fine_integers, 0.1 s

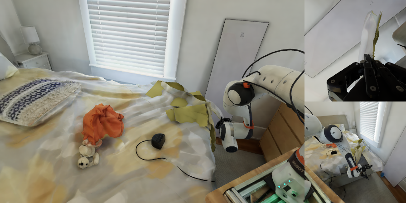R 599 -291 -99, 81 -58 -9, 32 56 -76, 5. Camera -68 646 712, 75 -35 -56, -40 -91 4
59927,-29061,-9880,-2295,17706,-11084,475

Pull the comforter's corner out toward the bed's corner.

59193,-29782,-10319,-1917,17717,-11008,0
